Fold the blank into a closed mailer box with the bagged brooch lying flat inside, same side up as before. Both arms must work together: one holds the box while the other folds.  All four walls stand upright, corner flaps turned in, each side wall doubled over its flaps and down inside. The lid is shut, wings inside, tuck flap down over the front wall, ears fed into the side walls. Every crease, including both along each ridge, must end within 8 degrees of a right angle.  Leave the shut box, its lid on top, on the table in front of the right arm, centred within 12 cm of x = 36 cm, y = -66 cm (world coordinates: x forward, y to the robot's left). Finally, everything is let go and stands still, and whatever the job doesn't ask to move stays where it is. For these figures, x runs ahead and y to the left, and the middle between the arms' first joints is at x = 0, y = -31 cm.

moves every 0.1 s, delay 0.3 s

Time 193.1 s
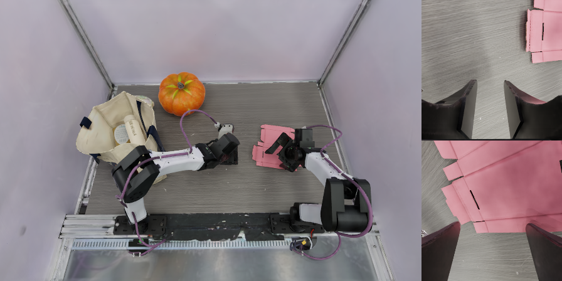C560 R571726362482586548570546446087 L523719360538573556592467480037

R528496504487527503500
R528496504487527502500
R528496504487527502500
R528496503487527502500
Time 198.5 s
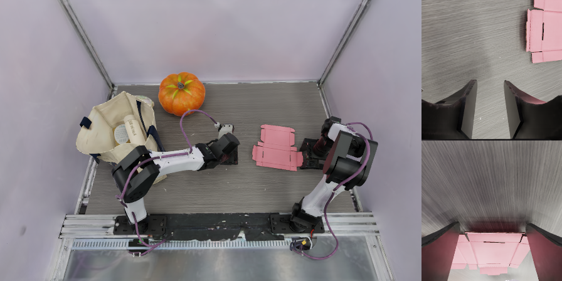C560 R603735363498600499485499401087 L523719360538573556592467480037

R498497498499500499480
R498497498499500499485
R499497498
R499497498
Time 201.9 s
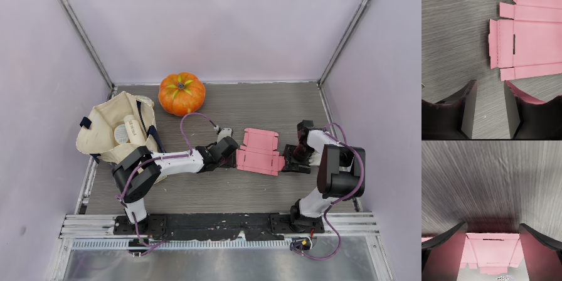C560 R581733357500600498481498402068 L521723358537575555593469480037

R489504497 L502495500
R489503497 L501496500
R489503497500502501500 L501496499
R490503497 L501496499
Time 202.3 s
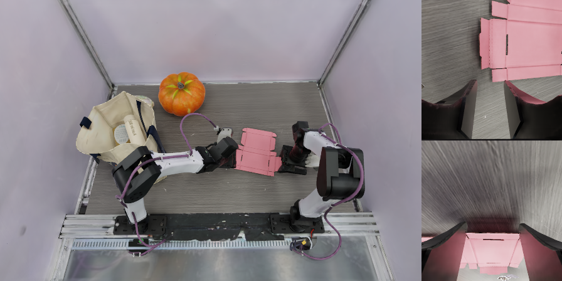C560 R577733356500600499478499402068 L521723358538575555593468480037

R491503497 L501496499
R494504498 L501495499
R497504498 L501495499
R498504498 L501495500
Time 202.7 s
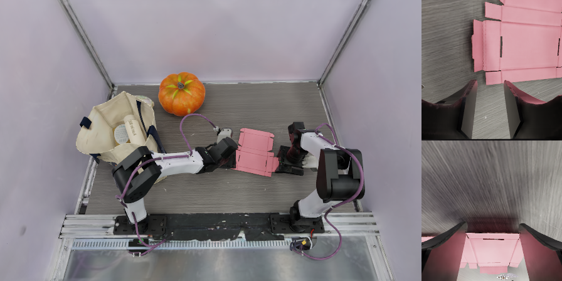C560 R575733355500600499478499403068 L521723358538574555593468480037

R498504499 L501495500
R498503499 L501495500
R498503499 L501495500
R499503499 L501495500
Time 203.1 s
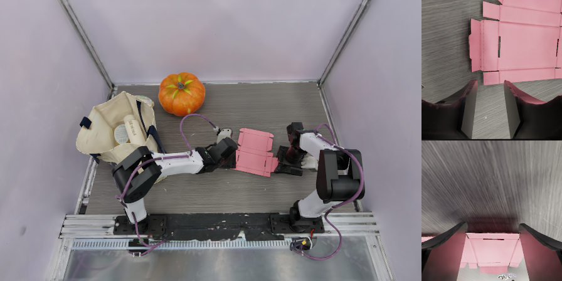C560 R574733355500600499477499403068 L521723358538574555593468480037

R499502499 L501497499
hold
hold
hold
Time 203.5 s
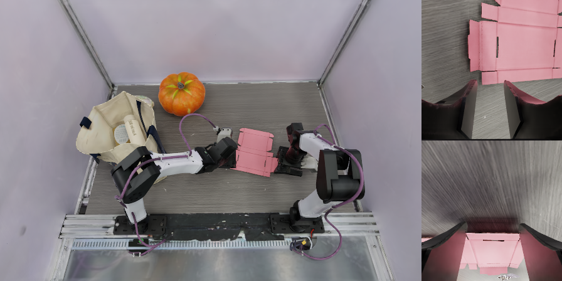C560 R574734355500600499476499403068 L521722358539574556592467479037

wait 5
R500501499499500500519
R500500499499500500519
R500497500500500500515
R500493500
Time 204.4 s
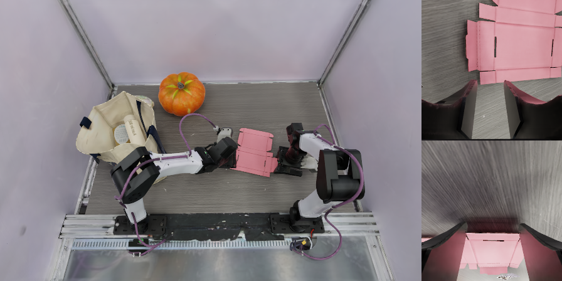C560 R574734355500600499477499403070 L522722357539573556592467479037

R500482500
R499471502
R499472503
R499475506
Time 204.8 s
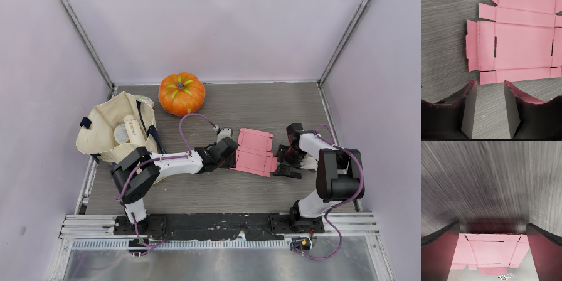C560 R573734355500600499477498403087 L522722357539573556592467479037

R500485503
R500490501
R500490503
R500490504
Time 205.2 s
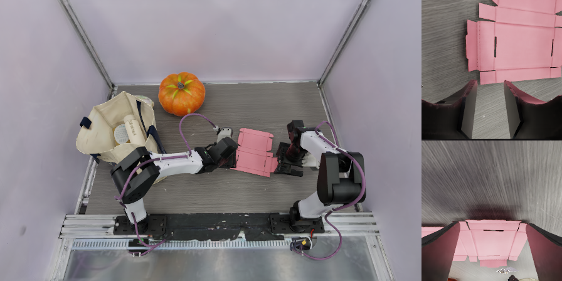C560 R573729355499600499477499403087 L522722357539573556592467479037

R500491505
R500493505
R500496503
hold
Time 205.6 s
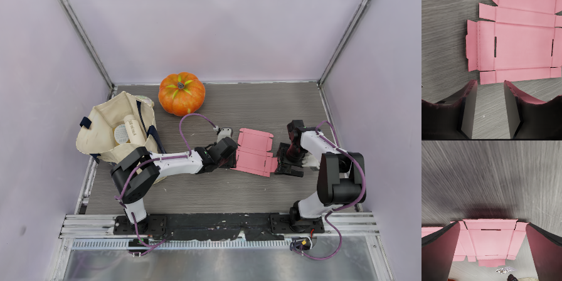C560 R573728354500600498477498403087 L522722357539573556592467479037

hold
hold
hold
R497500502504493499460
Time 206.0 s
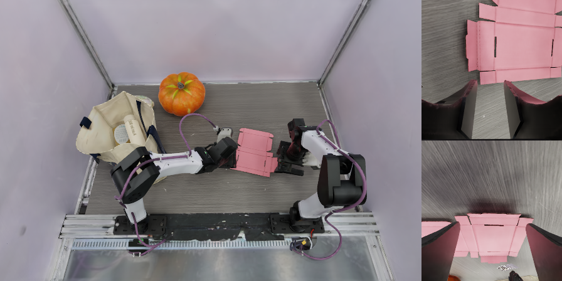C560 R573727355499600500477500403087 L522722357539573556592467479037

R494500503508486498460 L500502500
R491500504511480497460 L500502500
R491502503513476496460 L501503499
R493506501513474495460 L501504499
R494508502514474494469 L501505499
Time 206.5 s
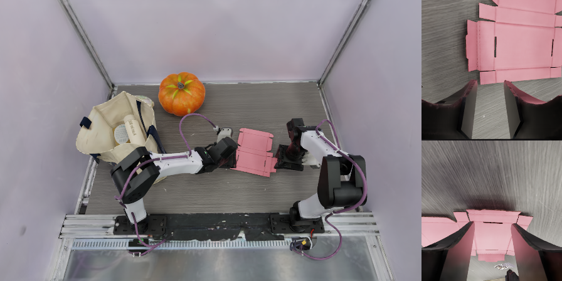C560 R571726356499600503482503402047 L522722357539573556592467479037

R495508504515473494492 L501505499
R495507506516473494500 L501505500
R495506508516473493500 L502505500
R494506508517473493500 L502506500
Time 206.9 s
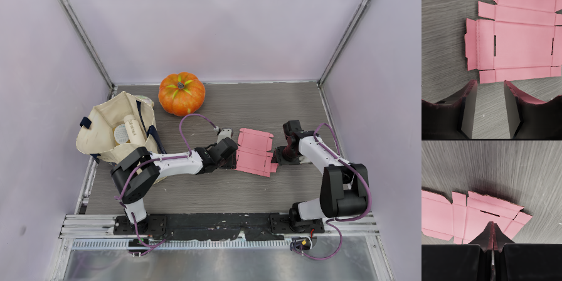C560 R567725355499599516507516402000 L522722357539574555592467479037

R494506509517473493500 L502506500
R494506509517473494500 L501507500
R494505510517473494500 L501508501
R492504510518472494500 L501508501
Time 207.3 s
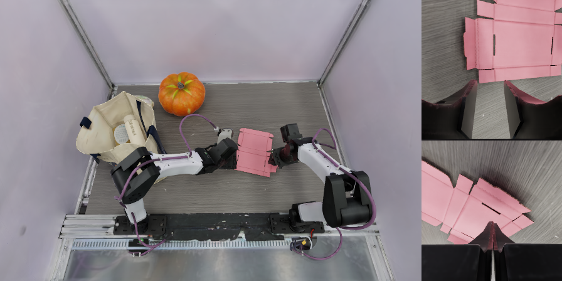C560 R565725356496596527528527408000 L522722356540573555592467478037

R490503509518472495500 L501509501
R489502510518471495500 L501509500
R488502510518472496500 L501510500
R487502511519471496500 L501510500
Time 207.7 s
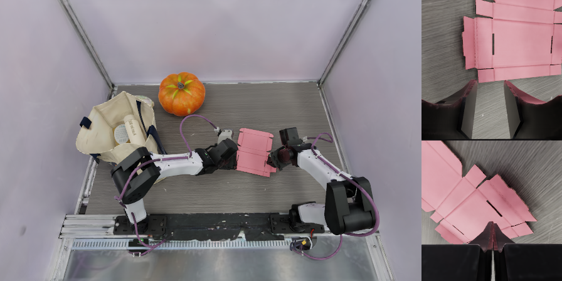C560 R562726357492591540553538424000 L522722356540573555592467478037

R487502510519471496500 L501510501
R487500510520471496500 L501510501
R486499511520471496500 L501510501
R486498511520471496500 L501510501
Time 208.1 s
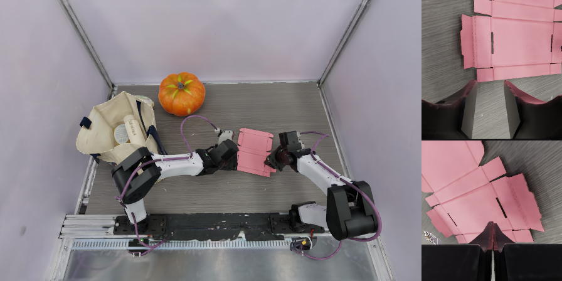C560 R559727358484586548570544444000 L523723356540573555591467477037

R487506511516478497500 L500511502
R489512510513485499500 L500512502
R490517508509491499500 L499512503
R493517506506494500500 L499510503
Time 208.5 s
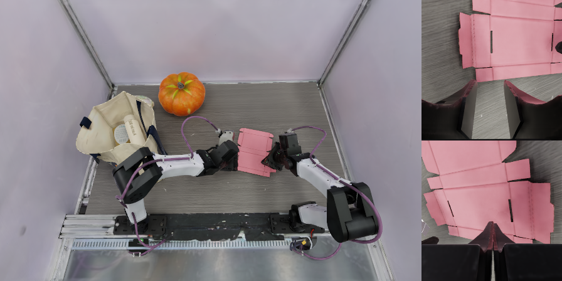C560 R557727359475581553581547465000 L523724355541573555591467477037

R495512507506496500500 L500510503
R497510508507497500500 L500510503
R498510507506498500500 L499511503
R499512505505498500500 L499513503
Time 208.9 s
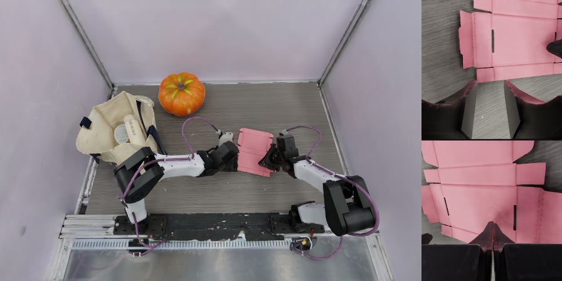C560 R554731359472579554584548474000 L523725355540573554591467477037

R499512505505498500500 L499512503
R499513504505498500500 L500512503
R501513502504498499500 L499510503
R502513499 L499508503
